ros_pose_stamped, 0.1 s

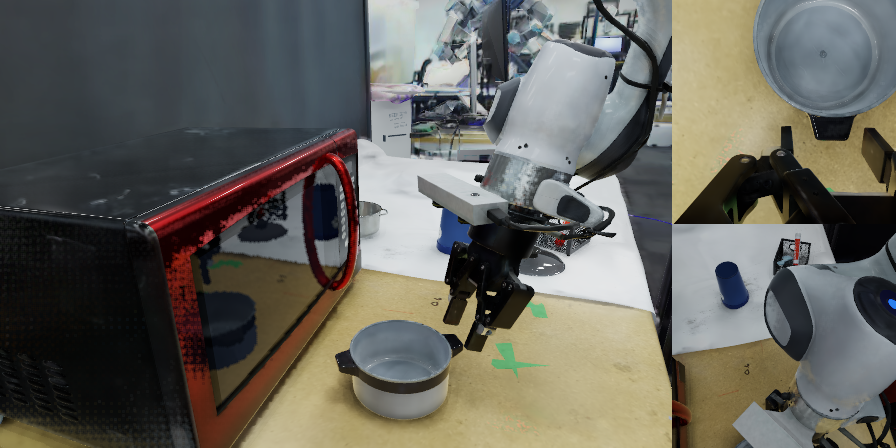R 507 120 72, 20 27 -94, 79 -61 -1, 55. Camera 316 577 394, 61 -71 -35, -77 -64 -4
pose: {position: {x: 0.5068, y: 0.1205, z: 0.0719}, orientation: {x: -0.885, y: -0.432, z: -0.152, w: 0.080}}
gripper: {position: 0.0546}

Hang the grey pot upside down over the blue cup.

pose: {position: {x: 0.5148, y: 0.1225, z: 0.0555}, orientation: {x: -0.884, y: -0.432, z: -0.158, w: 0.079}}
gripper: {position: 0.0551}
